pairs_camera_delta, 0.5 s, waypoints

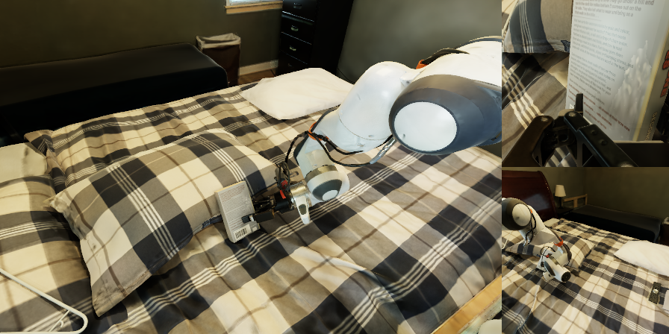R -20 162 802, -93 35 10, 2 -22 98, 65. Camera 729, 0 -74 -67

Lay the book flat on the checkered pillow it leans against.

position x=+18 y=-3 z=-50 rotation rx=+0.0 ry=+1.2 rz=-0.9 grip=-34
